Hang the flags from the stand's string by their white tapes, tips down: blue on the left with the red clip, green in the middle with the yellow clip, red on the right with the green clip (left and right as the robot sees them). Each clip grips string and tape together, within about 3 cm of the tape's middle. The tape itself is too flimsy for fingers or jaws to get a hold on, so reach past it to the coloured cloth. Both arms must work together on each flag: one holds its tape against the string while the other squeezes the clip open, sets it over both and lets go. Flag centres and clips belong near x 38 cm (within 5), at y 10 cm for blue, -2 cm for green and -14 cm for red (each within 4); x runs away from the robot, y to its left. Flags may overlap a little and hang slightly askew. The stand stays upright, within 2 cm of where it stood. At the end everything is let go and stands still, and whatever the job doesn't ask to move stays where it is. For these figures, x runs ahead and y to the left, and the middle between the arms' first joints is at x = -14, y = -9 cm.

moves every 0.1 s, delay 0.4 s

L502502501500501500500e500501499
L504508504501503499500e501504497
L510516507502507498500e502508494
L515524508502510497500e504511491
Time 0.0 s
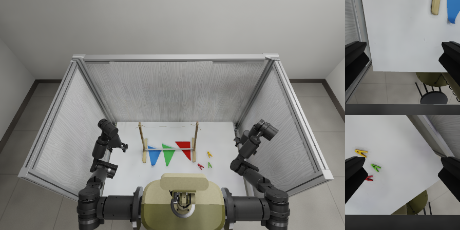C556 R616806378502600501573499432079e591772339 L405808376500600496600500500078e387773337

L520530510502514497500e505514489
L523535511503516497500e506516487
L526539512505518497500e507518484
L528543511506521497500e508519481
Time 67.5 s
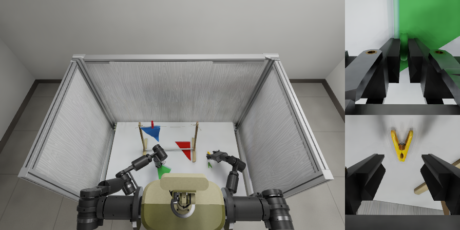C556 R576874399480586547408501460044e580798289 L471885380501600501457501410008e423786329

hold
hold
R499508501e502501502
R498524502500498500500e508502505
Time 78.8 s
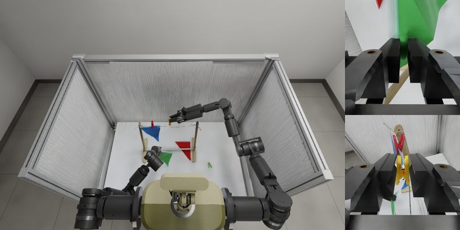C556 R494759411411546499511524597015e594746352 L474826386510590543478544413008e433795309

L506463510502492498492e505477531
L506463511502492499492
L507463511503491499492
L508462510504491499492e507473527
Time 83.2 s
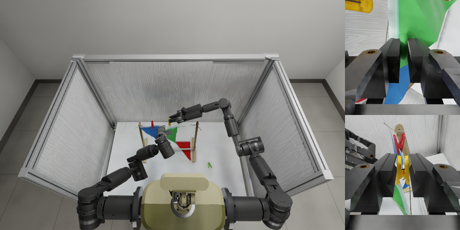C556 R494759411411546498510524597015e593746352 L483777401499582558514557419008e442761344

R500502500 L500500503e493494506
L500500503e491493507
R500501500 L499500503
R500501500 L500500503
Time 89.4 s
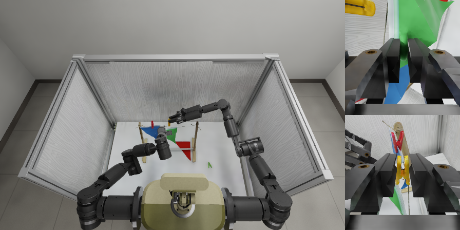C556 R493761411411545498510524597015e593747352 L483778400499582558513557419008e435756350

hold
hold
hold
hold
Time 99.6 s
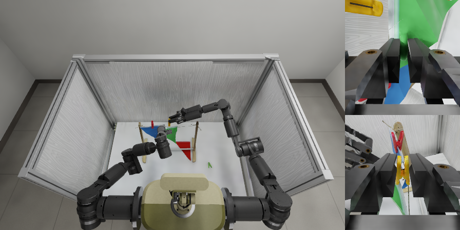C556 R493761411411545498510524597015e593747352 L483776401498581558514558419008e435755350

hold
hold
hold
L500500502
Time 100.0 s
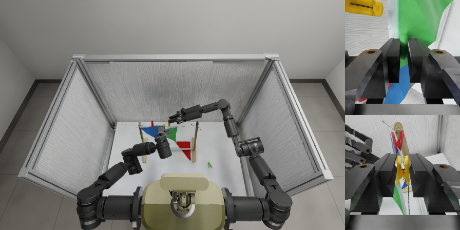C556 R493761411411545498510524597015e593747352 L483776401498581558513558419008e435755350

L500500503
L500500504
L500500504
L500500503
L499500502
L499500502
L500500503
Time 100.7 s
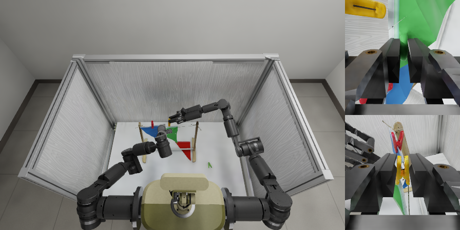C556 R493761411411545498510524597015e593747352 L483776403499581558513558419008e435755351

hold
L500500502
Le496496503
L500500502e495496503
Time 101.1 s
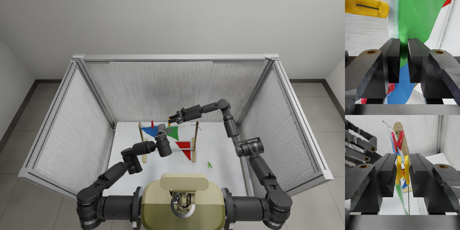C556 R493761411411545498510524597015e593747352 L483776404499581558513558419008e435754351

L500500503
L500501503
L500501502
L500500502
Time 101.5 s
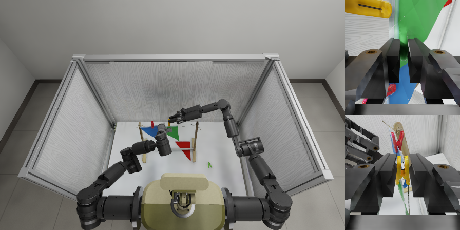C556 R493761411411545498510524597015e593747352 L483776404499582558513558419008e434754352

hold
hold
hold
hold
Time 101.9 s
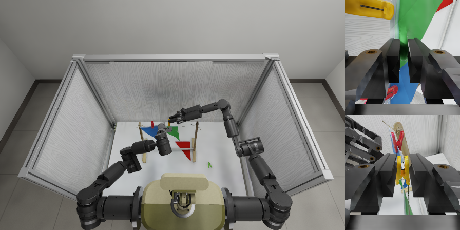C556 R493761411411545498510524597015e593747352 L483776405499581558513558419008e433753352

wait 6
R500500501 L500501500
R500499502 L500502500
R500499503 L500502500
R500499502
R500500501
R500502500
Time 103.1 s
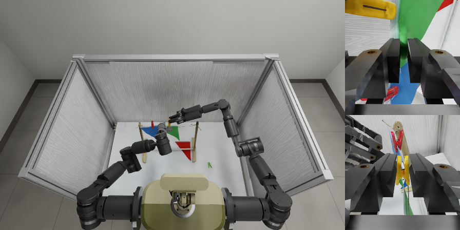C556 R493762411411546498510524597015e593747352 L483777406499581558513558419008e433753352

R500502500
R500502500
R500502500
R501503500
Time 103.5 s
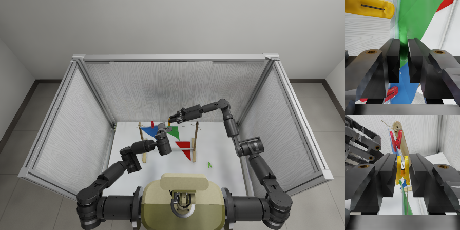C556 R493762412411546498510524597015e593746352 L483777405499581558513558419008e433753352

R501503500
R500502501
R500502500
R500502500
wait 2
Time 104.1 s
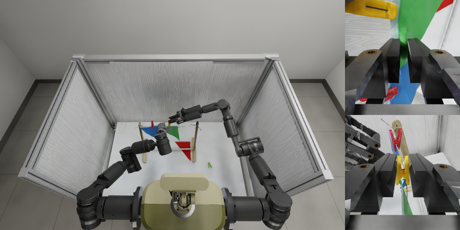C556 R493763412411545498510524597015e593747352 L483777405499581558513558419008e433753352

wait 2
R500501500
R500502500
R500503500
R500503500
R500503500
R500503500
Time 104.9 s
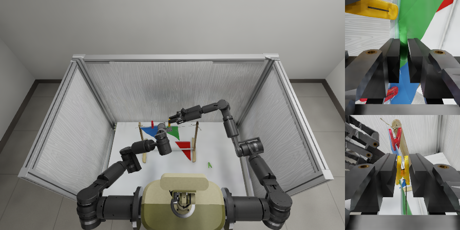C556 R493763412411545498510524597015e593747352 L483777405499581558513558419008e433753352

R500502500
R500503500
R500503500
R500502499
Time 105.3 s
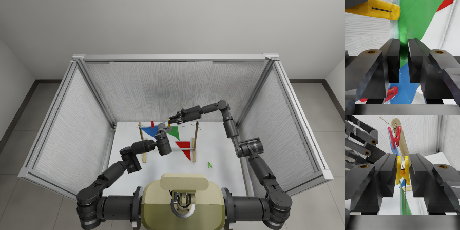C556 R493764412411545498510524597015e593748352 L483777405499581558513558419008e433753352

R500502500
R500503500
R500503500
R500503500
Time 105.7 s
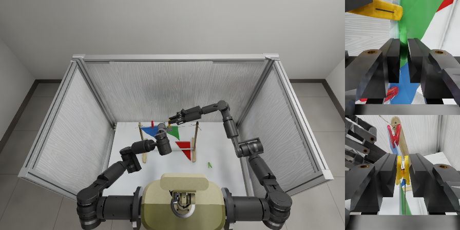C556 R493766412411545498510524597015e593748352 L483777405499581558513558419008e433753352

R500502500
R500503500
R500503500
R500503500
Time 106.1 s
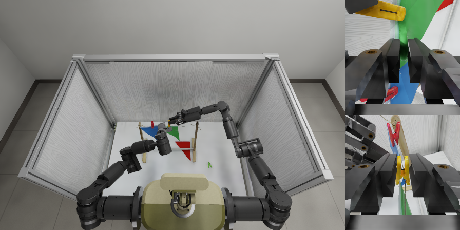C556 R493766412411545498510524597015e593749351 L483777405499581558513558419008e433753352

R500502500
R500502500
R500503500
R500503500
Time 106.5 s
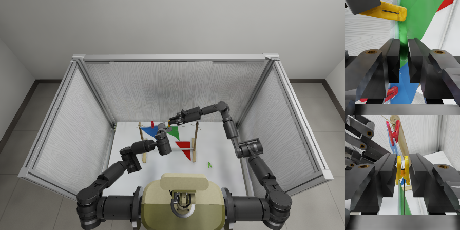C556 R493767412411545498510524597015e593749351 L483777405499581558513558419008e433753352

R500503499
R500503500
R500503500
R500502500
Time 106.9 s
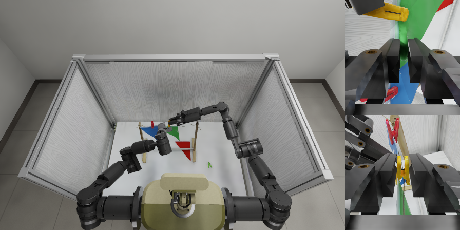C556 R493768412411545498510524597015e593749351 L483777405499581558513558419008e433753352

R500503500
R500502500
hold
hold
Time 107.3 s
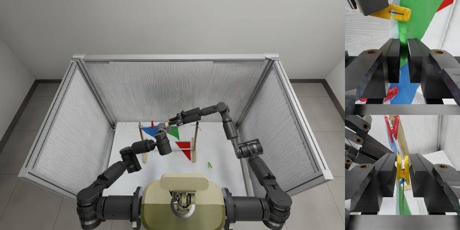C556 R493769412411545498510524597015e593750351 L483777405499581558513558419008e433753352

hold
hold
hold
hold
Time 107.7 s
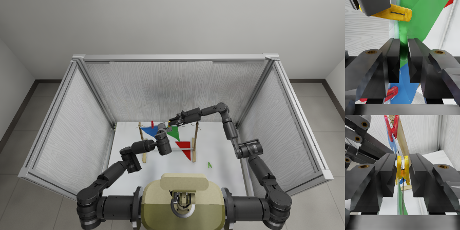C556 R493770412411545498510524597015e593750351 L483777405499581558513558419008e433753352

hold
hold
R500500500500500500523
R500500500500500500523
R500500500500500500518
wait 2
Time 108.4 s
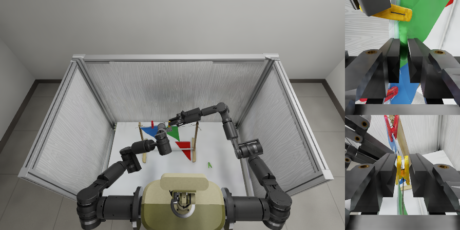C556 R493770412411545498510524597020e593750351 L483777405499581558513558419008e433753352

hold
hold
hold
hold
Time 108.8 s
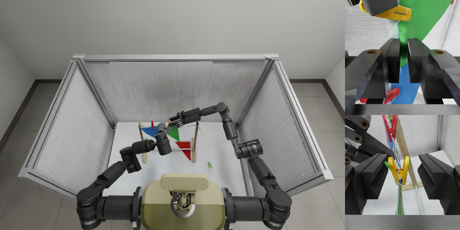C556 R493770412411545498510524597037e593750351 L483777406499581558513558419008e433753352

hold
hold
L500500500500500500518
L500500500500500500518
L500500500500500500517
L500500500500500500506
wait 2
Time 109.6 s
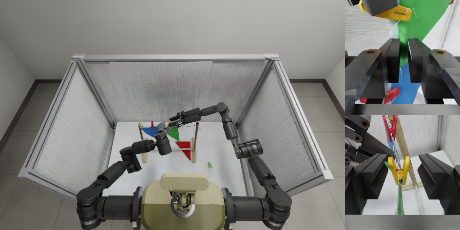C556 R493770412411545498510524597037e593750351 L483777406499581558513558419020e433753352

hold
R509492500 L497491497
R518483500 L494483493
R521479500 L493479492
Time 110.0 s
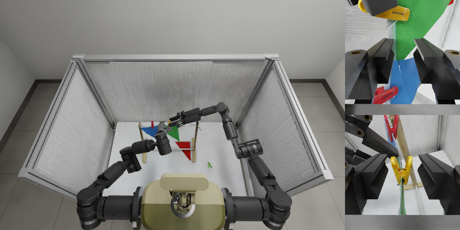C556 R493770412411545498510524597037e593750351 L483777406499581558513558419024e433753352

R521479500 L493479492
R513488501 L496488496
R504497501 L499497499
hold
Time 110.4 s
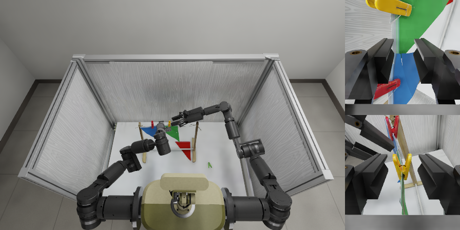C556 R499765412411546498510524597037e596750351 L481772403498581558514558419024e434751353

hold
hold
hold
hold
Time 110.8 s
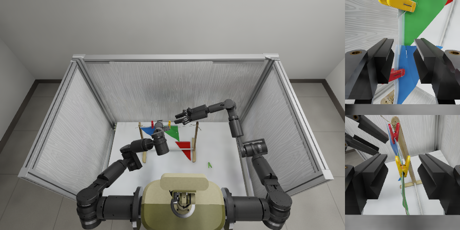C556 R502762412411546499511524597037e598751351 L480768402499581558513558420024e434749353

R498502492497499501500e497506498
R492507470489497503500e489518492
R488513446480495504500e480532483
R490517429473494505500e472542474
R498518423468494505500e467546465
R507520425466496504500e465544459
R514520432466498502500e467539456
R517520441468499501500e472531459
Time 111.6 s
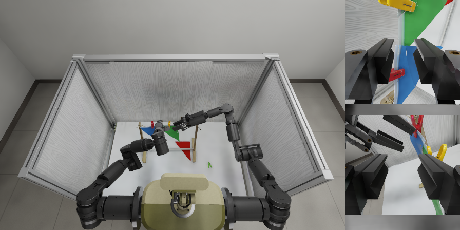C556 R498766392409538482503549587037e591760345 L480768402499581558513558420024e434749353

R516517454474500500500e479522466
R510511472484500500500e487512479
R504504489494500500500e495504492
hold
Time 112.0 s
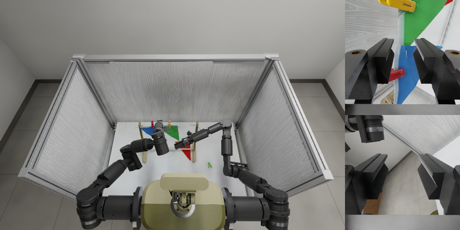C556 R503774363409520464497585553037e579775331 L480768402499581558513558420024e434749353

hold
hold
hold
R498503502499501499500e500500500
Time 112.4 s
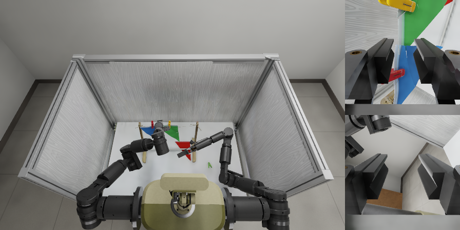C556 R506777356409515461498591541037e574780324 L480768402499581558513558420024e434749353

R494513508495504495500e500501498
R489527515490508489500e501503497
R485541521487511484500e502505495
R485554526484515480500e503506493
R488567529483518477500e503507491
R493578531483521475500e503508490
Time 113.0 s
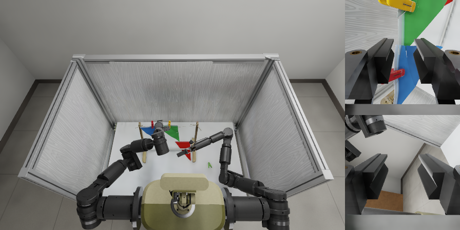C556 R503782360408520465507594534037e574780323 L480768402499581558513558420024e434749353

R501585532484523474500e503509489
R510589531486525474500e503509488
R519589530489526474500e504509487
R527585529492526475500e504509487
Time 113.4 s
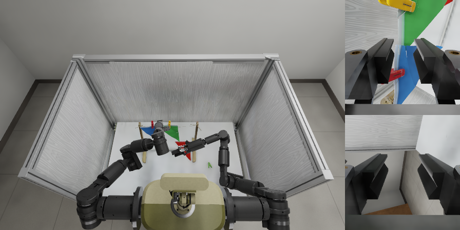C556 R498809372411543482543590502037e575783319 L480768402499581558513558420024e434749353

R532576529496525477500e504508488
R535566527500523479500e504508487
R535555525503521483500e504507487
R533543522505518486500e503507488
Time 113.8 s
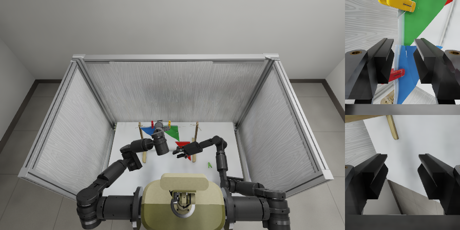C556 R505846386430572503566566464037e577787314 L480768402499581558513558420024e434749353

R528532519505515489500e503505491
R521522516505511492500e502504493
R516515512505507494500e502503495
R509508507503504497500e501502496
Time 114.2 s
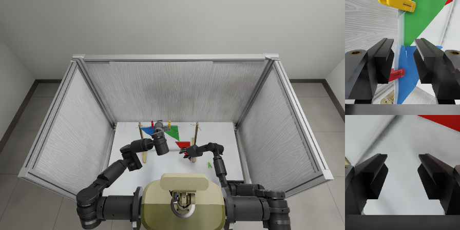C556 R520870397455586524565550443037e578790310 L480768402499581558513558420024e434749353

R503503502e500501499
hold
hold
hold
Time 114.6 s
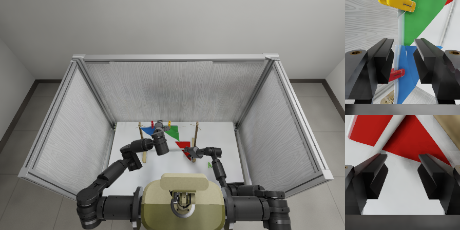C556 R526877402466588534562548438037e579791307 L480768402499581558513558420024e434749353

hold
R500501500500500500488
R500502500500500500488
R500502500500500499491
R500502500e511502504
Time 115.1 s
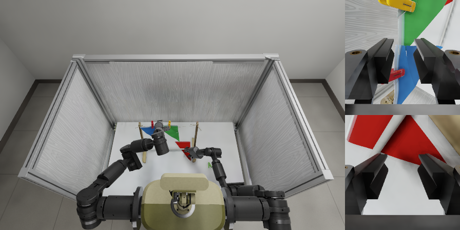C556 R526877402466588534562548438037e579791307 L480768402499581558513558420024e434749353

R500502500e514502505
R502503501
R501503501
R500503500
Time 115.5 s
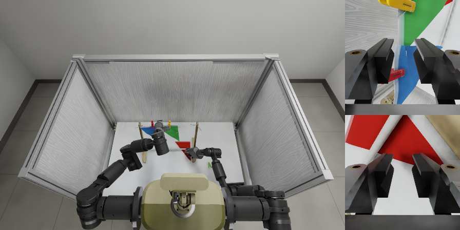C556 R526878401467588533562547437023e580791307 L480768402499581558513558420024e434749353

R500502500
R500502501e510501504
R500502501e512501505
R501502501
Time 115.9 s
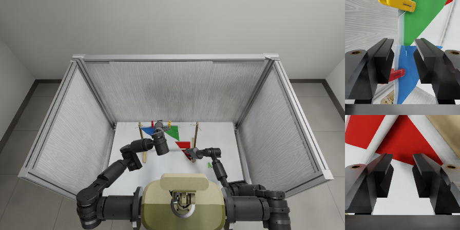C556 R527879402468588533562547437024e583792308 L480768402499581558513558420024e434749353

R500503500
R500503500
hold
R500502500
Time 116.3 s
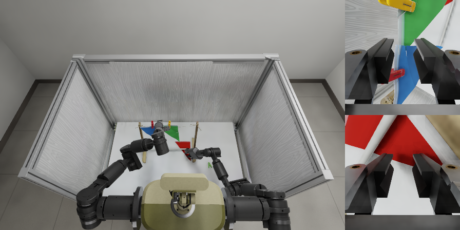C556 R527880402468588533563547437024e585792310 L480768402499581558513558420024e434749353

R500502500e508500503
R500502500e509500504
R501503501
R500503501
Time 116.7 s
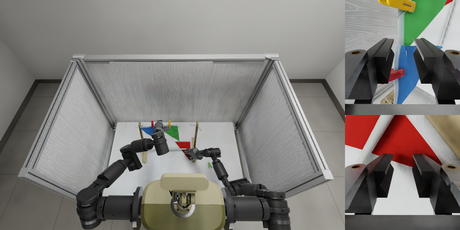C556 R527881402468588533562547437024e585792310 L480768402499581558513558420024e434749353

R500500500
R500500500
hold
hold
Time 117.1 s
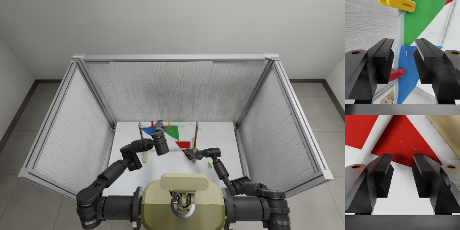C556 R526882402467588534562547437024e587791311 L480768402499581558513558420024e434749353

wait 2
R497500495
R493500490500501500500
R492501487500502500500
R492501487
R492501487500501500500
R492501487500502500500
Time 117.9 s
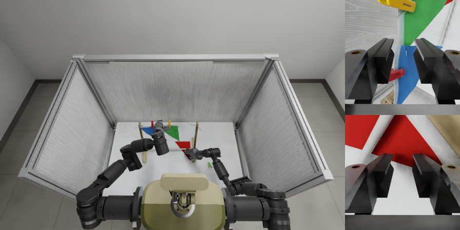C556 R526882401468588534562547437024e586792310 L480768402499581558513558420024e434749353

R492501488e503503494
R494500490500501500500e506502498
R495500491
R493501489500501500500
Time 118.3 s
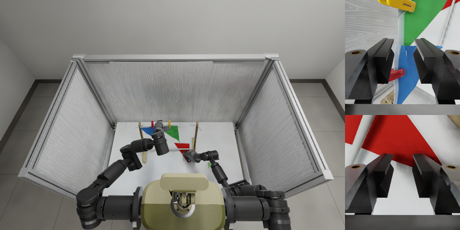C556 R522882396469588536560548436024e585793305 L480768402499581558513558420024e434749353

R492501487499502500500
R492501487
R492501487500501500500
R492501488500502500500e503502494
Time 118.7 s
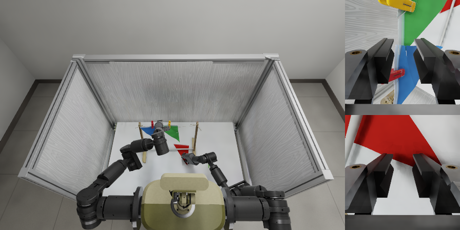C556 R519882392469588536559548435024e585794302 L480768402499581558513558420024e434749353

R492501487e504502496
R494500490500501500500
R494500490
R494501488500501500500
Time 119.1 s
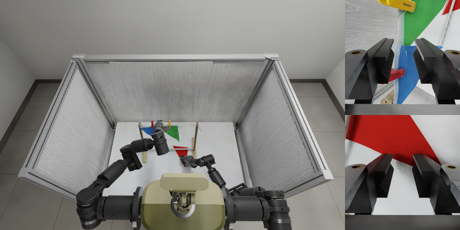C556 R515882386469588536556547432024e584795299 L480768402499581558513558420024e434749353

R492501487500502500500
R492501487e501501496
R492500487500501500500e503501498
R493500488
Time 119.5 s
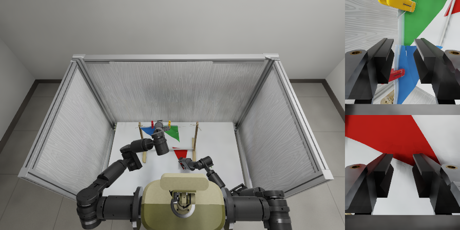C556 R513882382470588537556548432024e584796296 L480768402499581558513558420024e434749353

R493501488500501499500
R494501490
R493500489500502500500
R492500488e502501498
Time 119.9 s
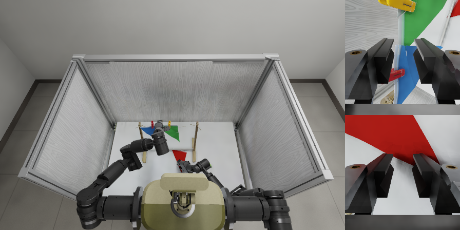C556 R509882377471588538554548431024e583796293 L480768402499581558513558420024e434749353

R492501487500501500500e503501500
R494501488500501500500
R493500488
R492501487500502500500
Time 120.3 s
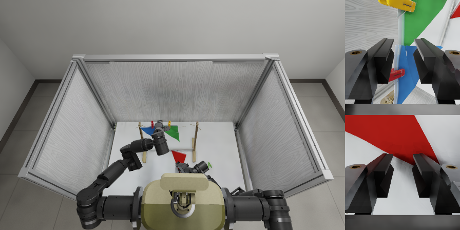C556 R506882372472588538552547429024e581796290 L480768402499581558513558420024e434749353

R492501487
R493501489e501500502
R493500490500501500500e502500505
R494501489500502499500
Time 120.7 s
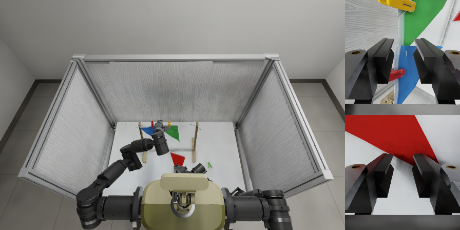C556 R503882368473588540551548428024e581796289 L480768402499581558513558420024e434749353

R493501488
R493501486499501500500
R492501487
R492501487500502500500e498499500
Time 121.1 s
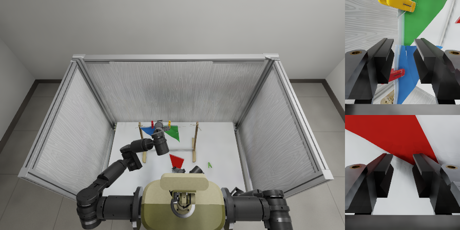C556 R500882364474588541549548428024e580796287 L480768402499581558513558420024e434749353

R492501487e499499502
R494501490
R494501490499501500500
R493501488499502500500
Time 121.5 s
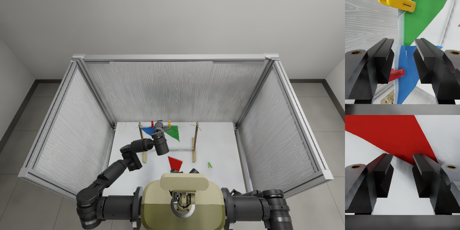C556 R496882358475588541547548426024e577795285 L480768402499581558513558420024e434749353

R492500487
R492500487500502500500e497498500
R492500487e497498501
R493500488500501500500
